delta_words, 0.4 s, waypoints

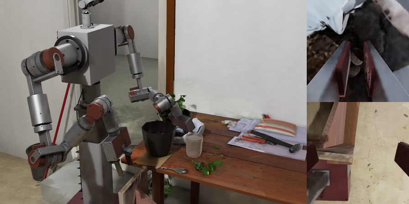R -118 778 1321, 26 96 -6, -34 3 -94, 84. L 207 904 1923, 39 86 33, 63 1 -77, 13. Camera 940, 0 34 94, 100 0 0

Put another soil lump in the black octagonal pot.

R right 0 tipaway 0 L left 30 up 52 near 26 cw 12 tipleft 5 close 13
